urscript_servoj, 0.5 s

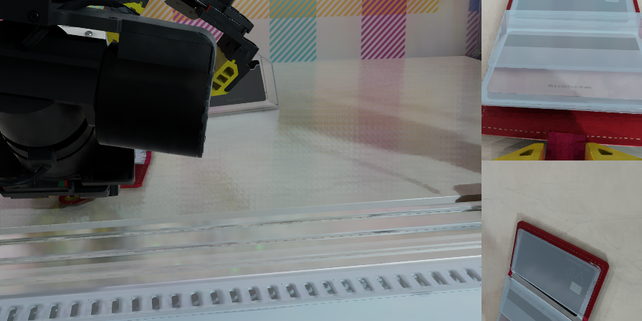R joints 45 105 68 -23 -20 43, 265 44 79, 8 56 -82, 16 -82 -55, 91. L joints -98 96 28 -31 -53 -99, 107 118 16, 80 -2 -60, -4 -100 -2, 20. Camera -390 60 180, 94 -14 -30, -15 -99 -1
servoj([0.7918, 1.8371, 1.1838, -0.4032, -0.3484, 0.7565]) # right
rq_move(4) # right
servoj([-1.7165, 1.6732, 0.4965, -0.5480, -0.9329, -1.7331]) # left
rq_move(201) # left

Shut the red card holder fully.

servoj([0.8051, 1.9119, 1.1835, -0.3853, -0.5238, 0.8192]) # right
rq_move(2) # right
servoj([-1.7468, 1.7208, 0.5024, -0.5602, -0.9734, -1.8024]) # left
rq_move(217) # left
